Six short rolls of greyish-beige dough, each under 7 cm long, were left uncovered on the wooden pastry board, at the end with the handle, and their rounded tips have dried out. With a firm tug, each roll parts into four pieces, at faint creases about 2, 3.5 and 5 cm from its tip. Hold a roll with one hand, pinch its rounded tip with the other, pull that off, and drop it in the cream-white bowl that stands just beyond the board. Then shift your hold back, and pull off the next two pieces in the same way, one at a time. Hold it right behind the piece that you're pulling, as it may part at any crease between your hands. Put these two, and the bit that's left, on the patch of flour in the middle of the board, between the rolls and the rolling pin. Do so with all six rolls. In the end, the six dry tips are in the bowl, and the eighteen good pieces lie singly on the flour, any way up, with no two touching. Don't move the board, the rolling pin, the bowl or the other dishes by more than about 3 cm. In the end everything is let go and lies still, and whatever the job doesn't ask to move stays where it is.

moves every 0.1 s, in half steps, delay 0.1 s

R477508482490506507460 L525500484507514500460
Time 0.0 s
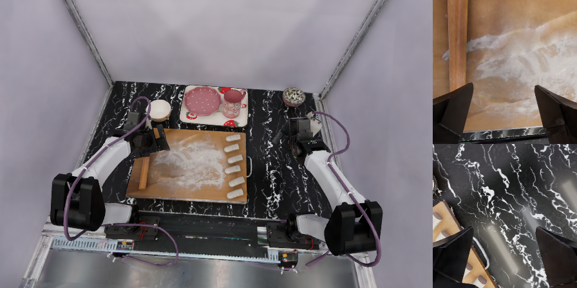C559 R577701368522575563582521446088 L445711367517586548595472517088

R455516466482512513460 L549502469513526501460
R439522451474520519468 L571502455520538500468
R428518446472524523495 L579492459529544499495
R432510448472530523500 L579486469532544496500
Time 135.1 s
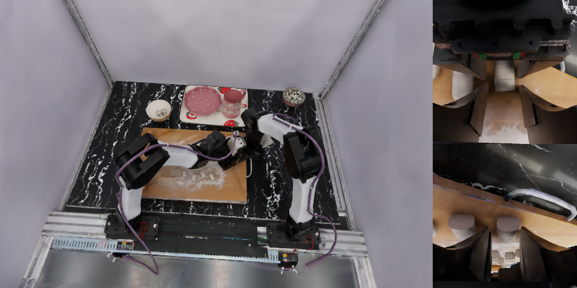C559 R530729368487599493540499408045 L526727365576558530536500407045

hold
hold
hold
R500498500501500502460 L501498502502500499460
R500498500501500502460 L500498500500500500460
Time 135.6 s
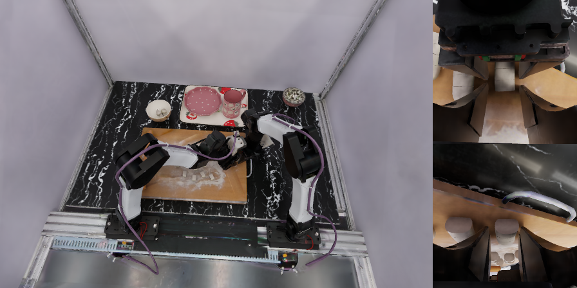C559 R530729368488599492540498408039 L526726365576558530536500407039

R500498500501500502468 L500500500500500500469
R500498503502500499482 L500500500500500500483
R501498502502500499482 L500500500500500500483
R500498503502500499482 L500500500500500500483
R509486506 L478480491
R517474510 L460460482
R523472511 L434448471
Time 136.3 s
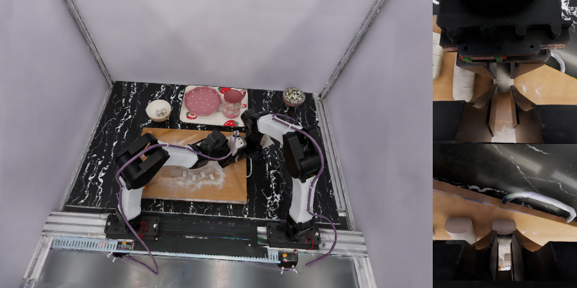C559 R530729367487599492540498408018 L526726365576558530536501407018

R531470515 L416438460
R546478526507502492490 L405438458
R562494534511504482490 L397452464498512501490
R549496529508504484490 L399466470498522501490
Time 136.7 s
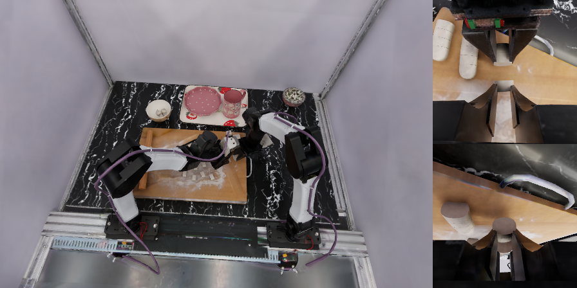C559 R530726367482598489541498409018 L517718361577556531537501407018

R521492515506500491490 L403496482496532505490
R506490508504498495490 L402518488494538509490
R488488501 L403522497493544508490
R474488495 L406516500494548505490
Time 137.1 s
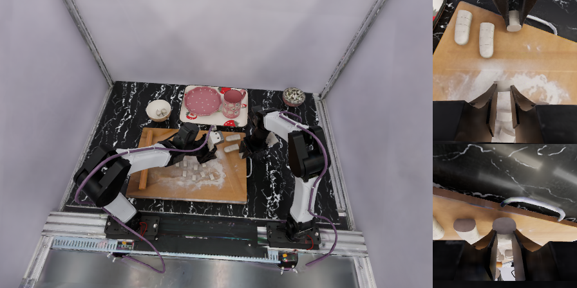C559 R535726369486599492538498408018 L504713364579556526530502404018

R463488490 L420506499496548501490
R467496492 L436514500497550500490
R480500500 L446532490494550499490
R494506505 L451544481492548499490
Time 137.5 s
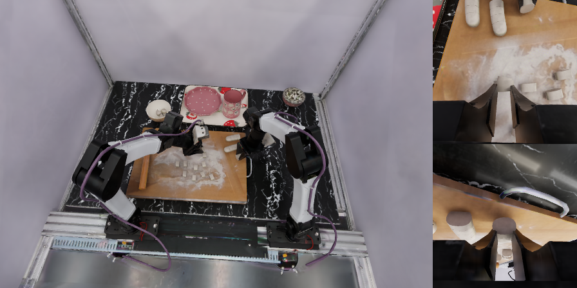C559 R531727367487599491541497409018 L491714370581557514514504401018

R498508507 L459538475490540497490
R496510505 L477528469492530496490
R498512501 L491522467492520493490
R500514500 L497520470492514493490
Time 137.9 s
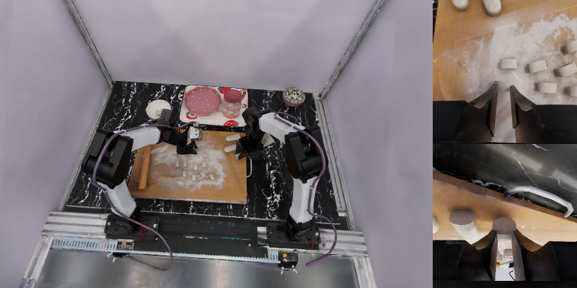C559 R530727368486599493541499409018 L485721371580559501499503400018

R500514497 L497522472492510493490
R500514497 L495524474491508494490
R500514497 L495524474491506494490
R500514497 L495526474491504494490
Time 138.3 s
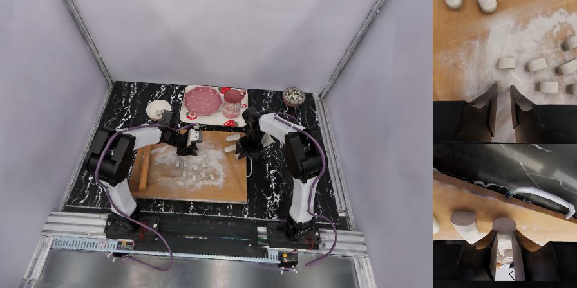C559 R530727368486599493541500409018 L485723371581559499496504400018

R500516497 L494526472490504493490
R502516496 L494522472490504493490
R501514494 L494516472490504493490
R500510497 L494510472491504494490
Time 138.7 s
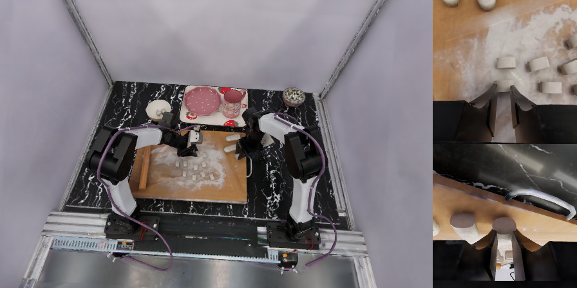C559 R530728368486599493540499408018 L485725371581559499496504400018

R500508497 L494508472489504496490
R500508497 L494508472489504496490
R500508497 L493508470489504496490
R500506497 L493508473489504496490
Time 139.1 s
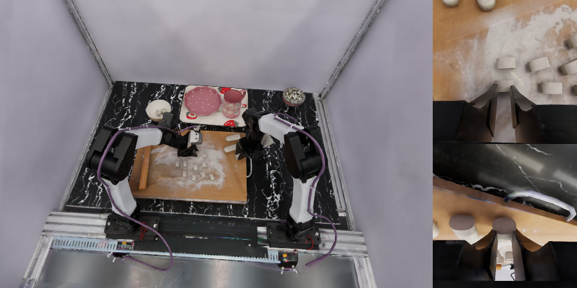C559 R531728368486599493539499408018 L486726371581558499496504400018

L495506479490502497490
L498502487493502498490
L499504488
L498504494
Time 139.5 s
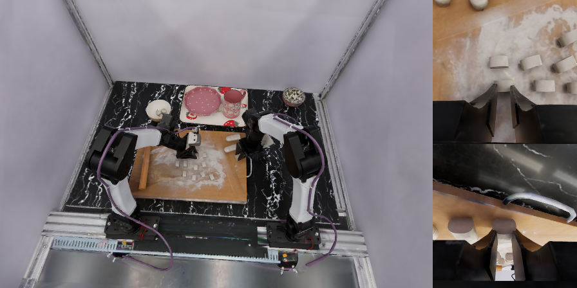C559 R531729368487599493539498408018 L485726368582556496494501400018

L498504497
hold
hold
hold
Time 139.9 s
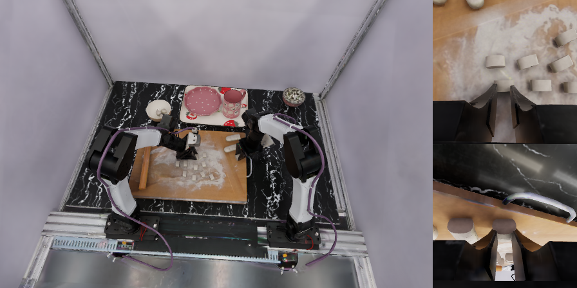C559 R531729368487599493539498408018 L485726367582556495494500400018

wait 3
R499500498500498500527 L500498503501498502523
R499500498500498500527 L501498502501498502523
R499500498500498500525 L500498503501498502521
hold
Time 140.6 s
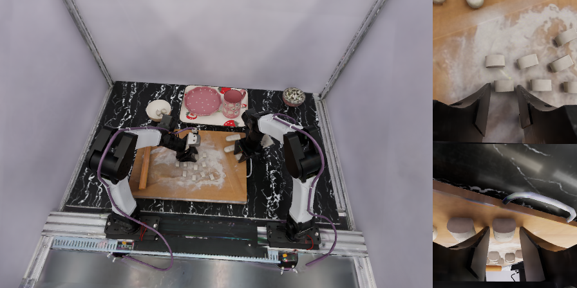C559 R530729368487599493539498408044 L485727367582556495494499400039

hold
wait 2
R517488510500504500500 L500470503
R533476518500508500500 L500442503
R532476516500508500500 L516424501503490500500
